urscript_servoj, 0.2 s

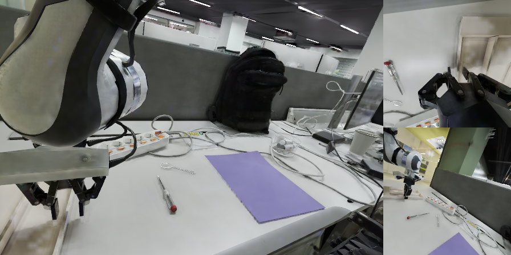R joints 27 35 12 -122 -16 155 57, 423 360 27, -2 -2 -100, 11 99 -2, 42. Camera 77 324 361, 80 -48 -36, -45 -88 18
servoj([0.4795, 0.6086, 0.2043, -2.1264, -0.2771, 2.7048, 1.0019])
rq_move(134)

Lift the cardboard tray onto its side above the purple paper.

servoj([0.4944, 0.6319, 0.1906, -2.1140, -0.2875, 2.7407, 1.0226])
rq_move(252)
